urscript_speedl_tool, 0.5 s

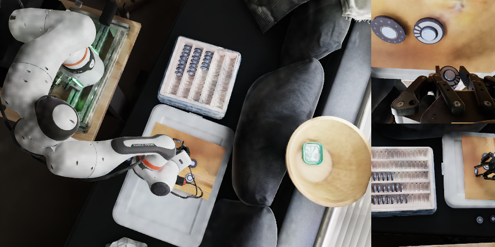R -35 1346 210, 15 78 61, -96 -3 28, 42. Camera 1200, 0 98 22, 100 0 0

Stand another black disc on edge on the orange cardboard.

speedl(in_tool([0.001, 0.000, -0.004, 0.00, 0.01, 0.00]), a=5)
rq_move(250)
